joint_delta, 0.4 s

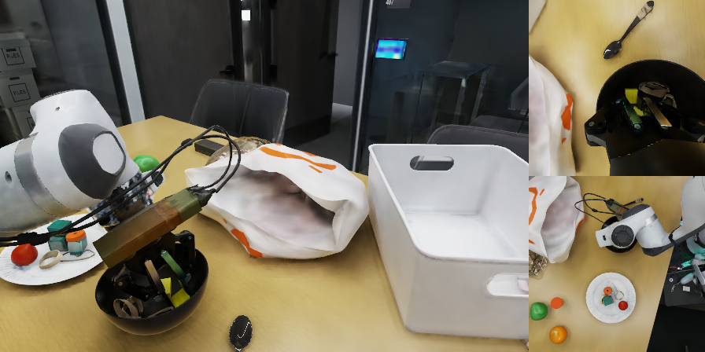R joints 5 -7 -4 -151 -35 143 -29, 431 -40 23, 6 -32 -95, -85 49 -22, 26. Camera 109 -335 447, 82 34 -45, 37 -93 -3

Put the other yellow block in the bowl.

R501500499500500500500524
